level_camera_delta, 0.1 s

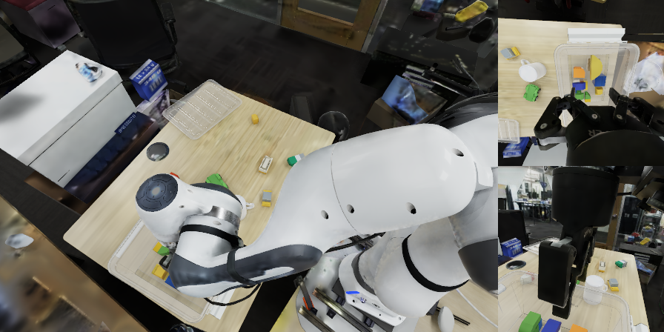R -160 727 166, -3 100 -4, -48 -5 -88, 81. Camera 939, 0 86 51, 100 0 0

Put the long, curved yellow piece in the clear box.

R488468543504497496507
